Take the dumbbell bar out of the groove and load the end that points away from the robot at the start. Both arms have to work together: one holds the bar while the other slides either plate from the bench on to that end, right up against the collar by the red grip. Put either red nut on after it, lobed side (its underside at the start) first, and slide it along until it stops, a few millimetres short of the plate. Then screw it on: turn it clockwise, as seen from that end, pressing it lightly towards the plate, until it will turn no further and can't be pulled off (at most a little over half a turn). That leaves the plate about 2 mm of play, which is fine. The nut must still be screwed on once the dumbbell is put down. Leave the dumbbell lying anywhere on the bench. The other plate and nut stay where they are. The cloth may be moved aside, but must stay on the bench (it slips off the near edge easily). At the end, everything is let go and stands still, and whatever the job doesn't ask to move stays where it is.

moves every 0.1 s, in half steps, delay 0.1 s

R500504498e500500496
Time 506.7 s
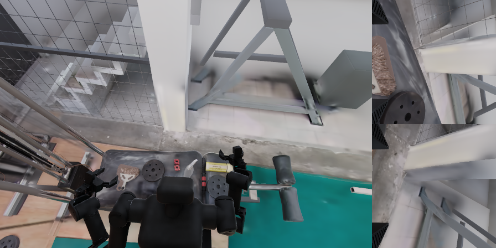C557 R575803391482557580597499523108e565798268 L377807348535559573590501457108e403788235

R498514490498502500500e501500486
R495528480496504500500e503498472
R490542468492504498500e504496458
R490552456490506498500e503494448
R483560445488506499500e503492436
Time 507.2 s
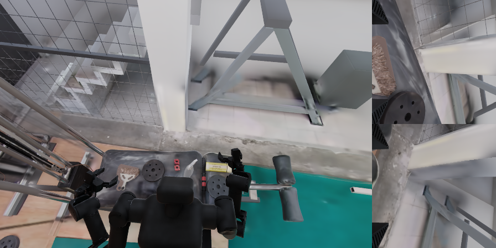C557 R574811386485560579598499519108e566797261 L377807348535559573590501457108e403788235

R481568433486508499500e504486428
R478570425484508499500e506480424
R476570415482508499500e506476422
R475566407482508499500e504472420
R473560403480508499500e504466422
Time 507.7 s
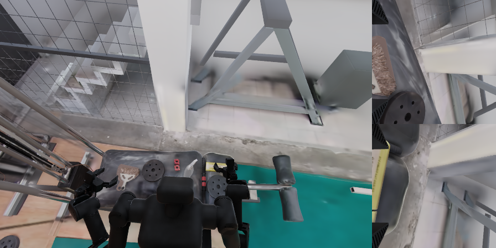C557 R568827367492570571599501511108e567793244 L377807348535559573590501457108e403788235

R475556399480508499500e506464428
R477548401480508497500e505462432
R477540405480508497500e505462440
R478530415482506499500e506466450
R482524427486504499500e502468458
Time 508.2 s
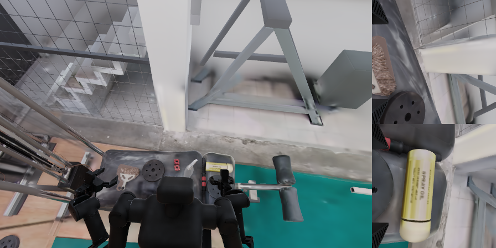C557 R562838344498581559600500503108e568785229 L377807348535559573590501457108e403788235

R489516444490504498500e502474468
R490510466494502500500e501484482
R495504486e502494494
R498500496
hold
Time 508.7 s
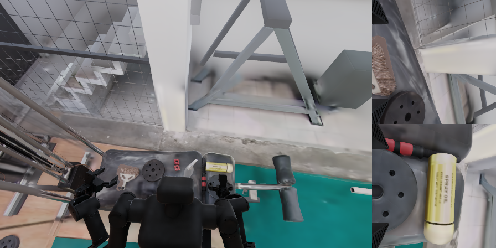C557 R561840337499584555600500501108e568782225 L377807348535559573590501457108e403788235

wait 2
R503508518498500500500
R506518534
R511526558498502500500
R511532568494504500500e522542587
R510532574e528536589
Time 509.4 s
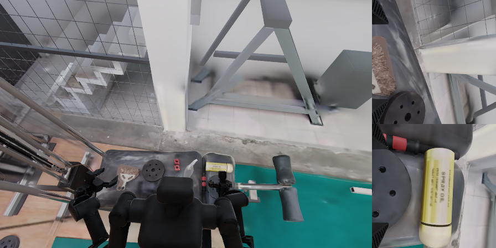C557 R561846346500586552600501499108e569787234 L377807348535559573590501457108e403788235

R515534569496502498500
R507534552
R504532544496502500500e521510553
R501536526494502500500e526502539
R505536518494500500500
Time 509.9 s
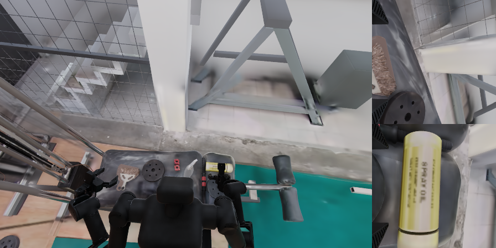C557 R564854358501587548600500498108e573792249 L377807348535559573590501457108e403788235

R500534510494500500500
R502532508494500500500
R500520492
R501510478
R500506466496500500500e517486475
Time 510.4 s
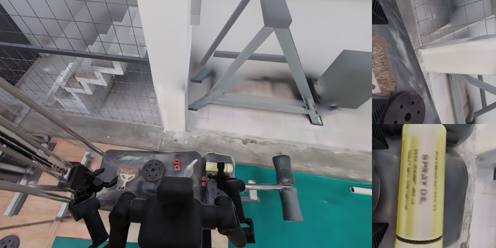C557 R564860357501589546600500498108e576791251 L377807348535559573590501457108e403788235

R500508458e519484475
R502510456494498498500
R500510454494500498500
R500510454494500500500
R500512454494500500500
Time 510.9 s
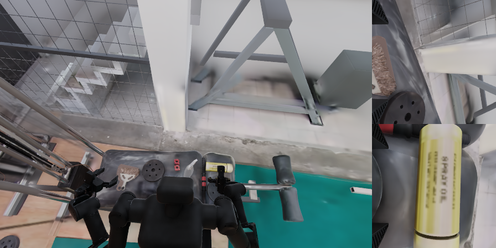C557 R564860349501590544600500498108e578789245 L377807348535559573590501457108e403788235

R500512454494500500500
R498512454494500500500
R498512452494500500500e513480471
R498512452494498500500e513478471
R498510454494498500500
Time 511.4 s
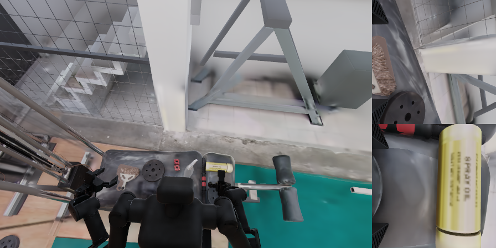C557 R564862340501591541600499498108e579785239 L377807348535559573590501457108e403788235

R498510458494500500500
R501508474
R499506486
R500504494
R500504494
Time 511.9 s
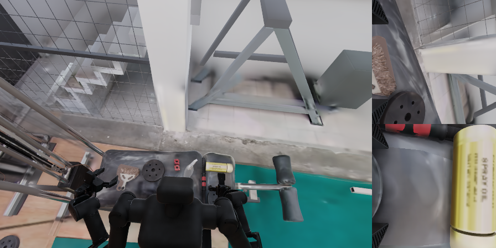C557 R564862335501592540600499498108e580782235 L377807348535559573590501457108e403788235

R500504494
R500504494
R500504494
R500504494
R500504496
R500502496
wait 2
R500482506506498502500 L526504493496502492500
R501462514514494501500 L553508483489502485500
R503442520524488499500 L593514473483504473492
R505436518528484497500 L616518466478506465492e510480469
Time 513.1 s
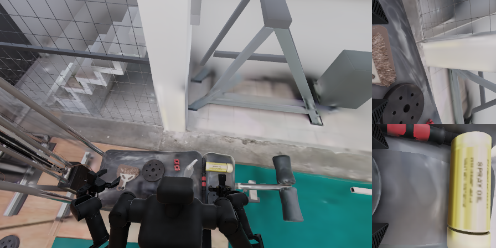C557 R563857337498588547600501502108e583776230 L387809345542560569589488457107e405788233

R502446496530472491491 L632520461476506461486e510478467
R501452480531462488491 L634524455472506461490
R496464452531454488483 L640522455472506459487
R499470440536452490486 L638520459474506459491
R502486416532466506482 L638520459474506457488e523494485
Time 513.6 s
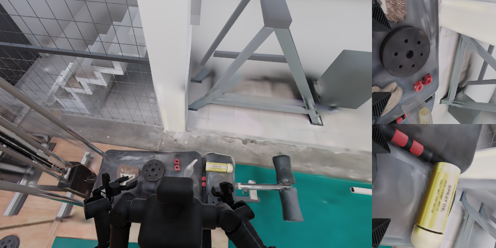C557 R563844333484569570593487534093e590754217 L421814334565554553575447461089e410785228

R507490408529480521487 L638520459474506457491e521492483
R517494397528500541482 L636522453472508459488
R517496391525512557487 L638520455474508457491
R519502391523520567482 L640520459474506457488
R515502399521522569488 L638522457472504457491
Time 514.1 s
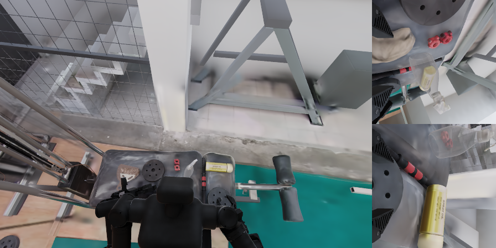C557 R565840306462537585592518534069e582749209 L456819325585536538547416474073e417785226

R510510413518522571486 L632522457474506461490
R504514428516522571490 L630524459474506465493
R500522450510522574490 L631524469478506469493
R498530464506522574494 L627526474483506473500
R499536484502520574500 L621524482487504479500e509514514
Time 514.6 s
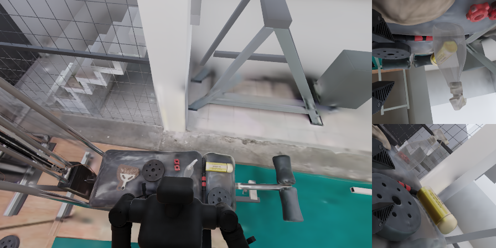C557 R567846286469501595561577519052e571765211 L491826316594515529518402492061e421785226

R498546496496518576500 L617526484487504485500e507518520
R498548506496516574500 L595522485489506489500
R497550510494516574500 L576516490494504490500
R497542512495512560500 L540510498
R497532510496508546500 L514502497e472504509
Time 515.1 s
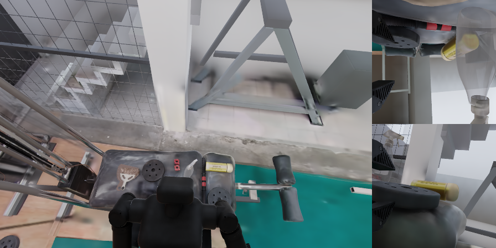C557 R566857285485492599509599509052e568773216 L509831314596509526510401498061e423788229

R498516510499504524500 Le468504508
R500504510 L502504496
R502498508 L504500498
R500498508
R500498508
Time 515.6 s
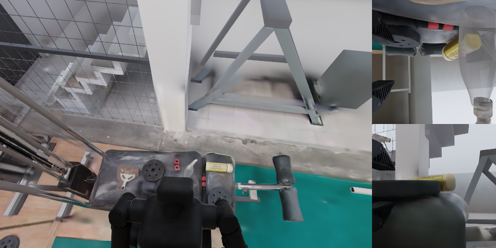C557 R566860285488492599498600508052e568776219 L509831314596510526511401497061e421788229

R500498508
R500498506
R500498504
hold
hold
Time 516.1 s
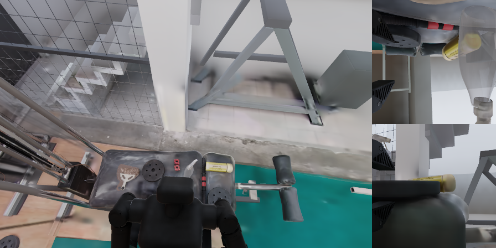C557 R566859286488491599498600509052e568777219 L509831314596510526511401497061e420788229

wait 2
R499498512
R497498522
R497496526
R497496526
R497496526
R497496526
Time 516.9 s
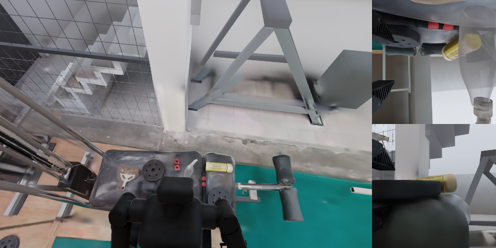C557 R565859293488491599498600509052e569776219 L509831314596510526511401497061e420788229

R499500514500502498473
R500504504500502498474
R500506502500500500460
R500504500500500500467
R500500502500500500474
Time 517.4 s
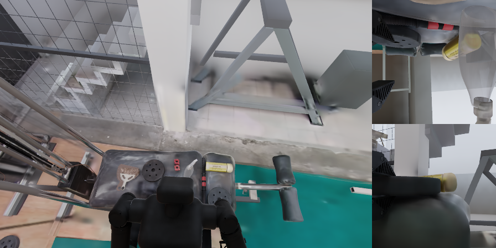C557 R565859295488492599499600508027e568776219 L509831314596510526511401497061e420788229

R500500502500500500474
R500500502500500500474
hold
R500486500
R500472500
R498456500
R498440502
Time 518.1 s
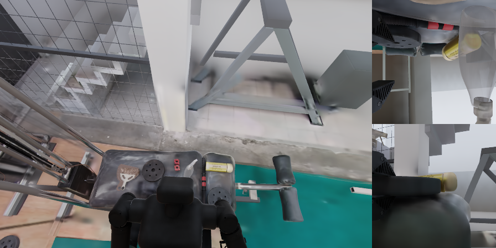C557 R564857294488495599499600505027e569773216 L509831314596510526511401497061e420788229

R489436511506500504490
R481440515
R469444524502500504490
R461446530502500506490
R453446530502500508490
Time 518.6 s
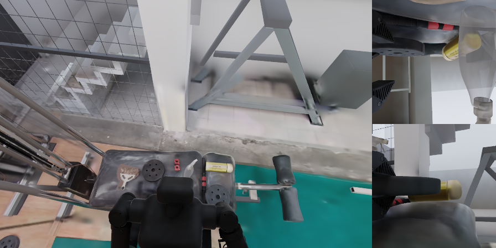C557 R558846298488496599496600503027e570764209 L509831314596510526511401497061e420788229

R452448532502500508490
R451448530502500508490
R452448532504500506490
R461454528504502506490
R467460524504502506490
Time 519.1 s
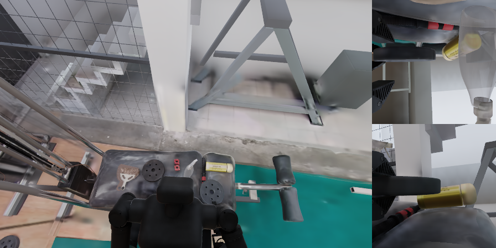C557 R547838305488499599491600500027e567759206 L509831314596510526511401497061e420788229

R483470513e508494500
R492476506506500502490e514498503
R498482506506498502490
R496480506508500502490
R496480506508500502490
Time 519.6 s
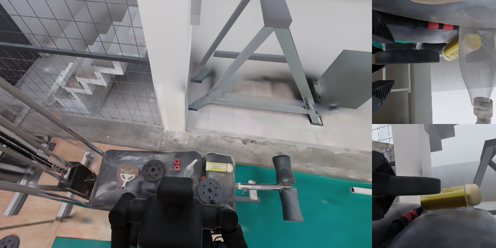C557 R545837306488500599490600499027e568758205 L509831314596510526511401497061e420788229

R496480506508500502490
R498488506
R498490506
R500494504
hold
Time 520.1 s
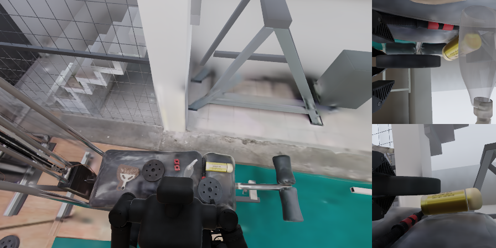C557 R545835307489497599490599502027e568758205 L509831314596510526511401497061e421789230

hold
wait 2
L520502505
L543504510
L561502513500500498493
L567504515500500498493e505520528
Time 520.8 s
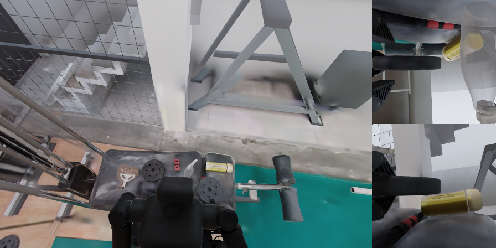C557 R545835307489496599490599502027e568758205 L518832316596510527511401498058e424791232

L571504515500500498490e500522532
L571508509500502500494
L565504509500502500493
L557502511500502500495e511518529
Re512498503 L532500506500500500460e489514525
